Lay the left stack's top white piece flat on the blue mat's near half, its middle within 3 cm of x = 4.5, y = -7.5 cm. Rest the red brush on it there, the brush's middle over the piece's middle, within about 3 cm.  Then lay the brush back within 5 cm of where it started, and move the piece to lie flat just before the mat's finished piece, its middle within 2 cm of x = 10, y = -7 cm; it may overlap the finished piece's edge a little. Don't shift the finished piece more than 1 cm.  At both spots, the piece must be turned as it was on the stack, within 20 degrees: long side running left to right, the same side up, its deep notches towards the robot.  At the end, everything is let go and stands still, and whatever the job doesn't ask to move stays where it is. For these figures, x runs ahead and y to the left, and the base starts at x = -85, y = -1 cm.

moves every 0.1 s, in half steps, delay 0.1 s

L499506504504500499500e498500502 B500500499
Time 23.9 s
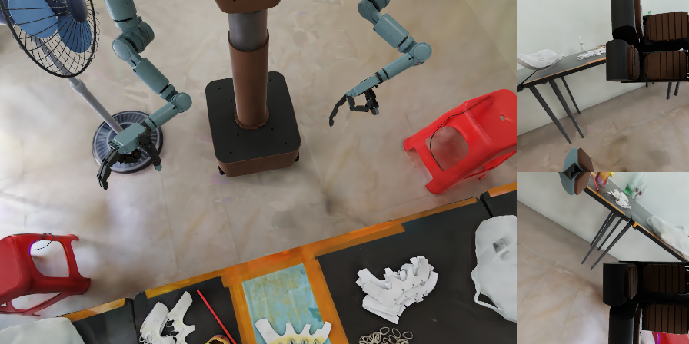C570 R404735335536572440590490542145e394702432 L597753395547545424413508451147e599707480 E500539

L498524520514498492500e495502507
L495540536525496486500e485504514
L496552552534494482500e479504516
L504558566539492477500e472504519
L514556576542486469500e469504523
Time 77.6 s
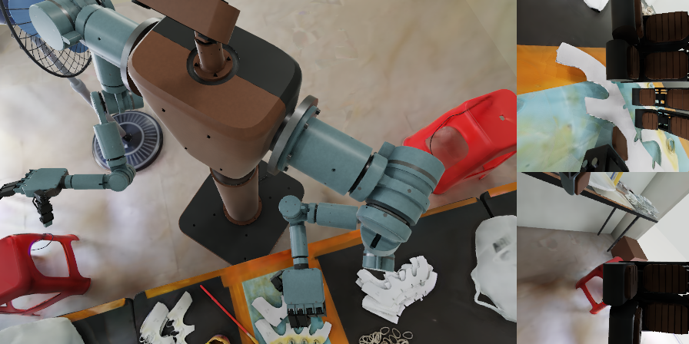C570 R326735301486572432595490469145e384702379 L530752232520597486537480409024e580703285 E500539

L500518500
L500516500
L500508500500498500510
L500500500500498500510
hold
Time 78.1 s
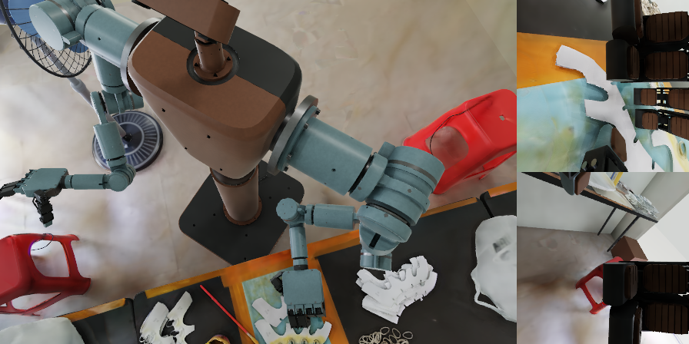C570 R326735301486572432595490469145e384702379 L530755232520597486538479410028e578703285 E500539

hold
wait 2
L500500500500500500510
L500498500500500500510
L500496500500500500506
L500494500
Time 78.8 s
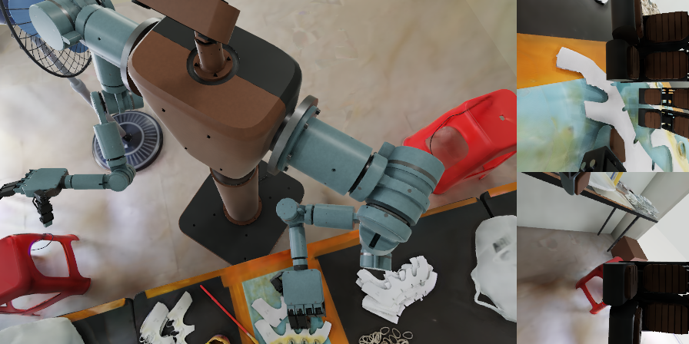C570 R326735301486572432595490469145e384702379 L530755232520597486538479410036e578703285 E500539

L500496500
hold
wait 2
L500480500
L500462500
L498448501501500502508
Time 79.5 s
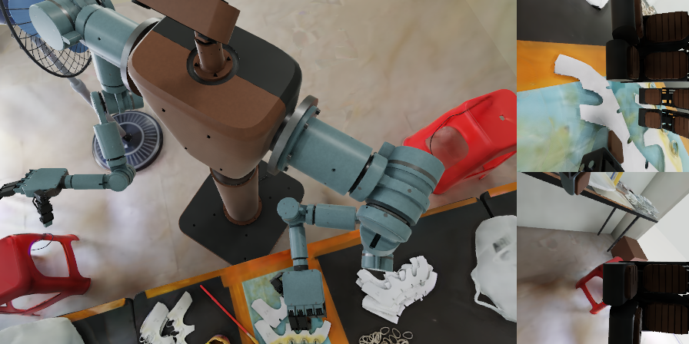C570 R326735301486572432595490469145e384702379 L530751232520597486538479410038e580703285 E500539

L500440500501500502507
L500440500498500501510
L500442500498500501509
L498458501501500502510
L497472499501500502508
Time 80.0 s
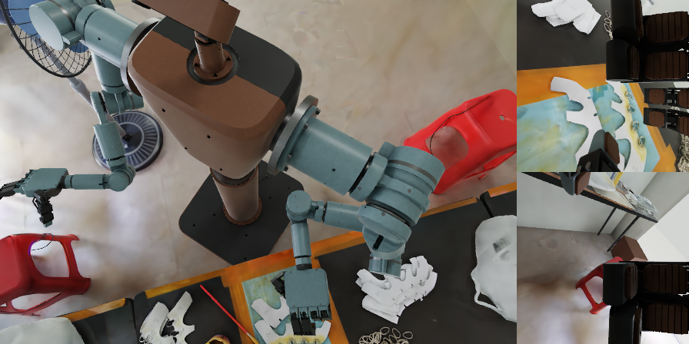C570 R326735301486572432595490469145e384702379 L530735232520597487539480410055e584701282 E500539

L499486498
hold
hold
hold
hold
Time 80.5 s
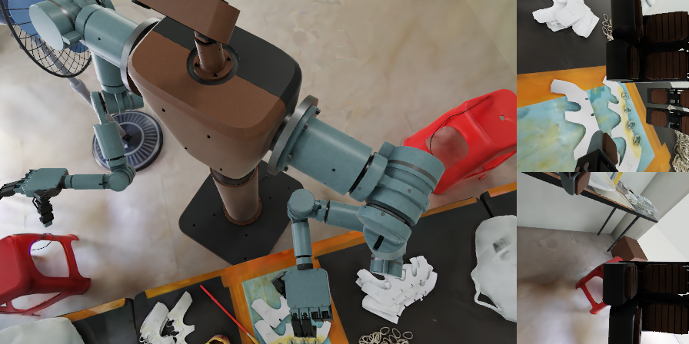C570 R326735301486572432595490469145e384702379 L530734232520597487539480410058e585701281 E500539

hold
hold
hold
hold
hold
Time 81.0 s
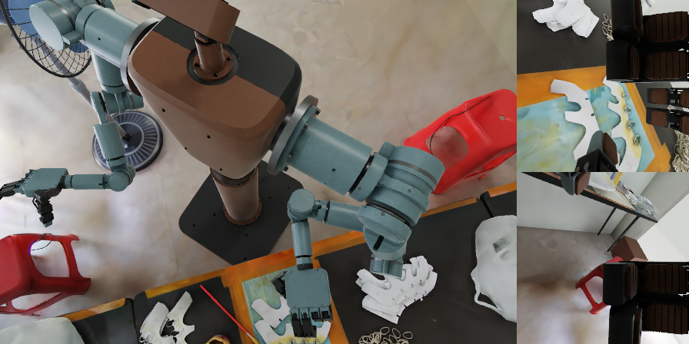C570 R326735301486572432595490469145e384702379 L530734232520597487539480410058e585701281 E500539

hold
hold
hold
hold
hold
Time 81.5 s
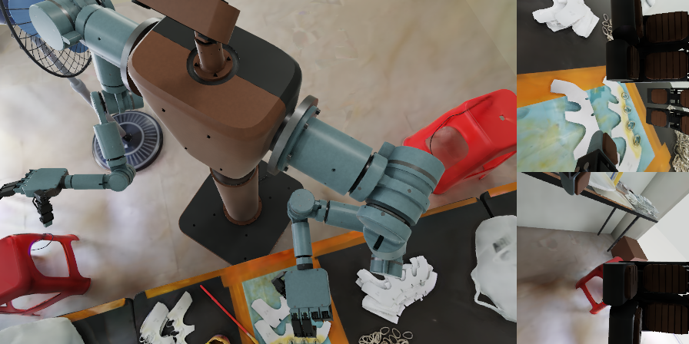C570 R326735301486572432595490469145e384702379 L530734232520597487539480410058e585701281 E500539

done
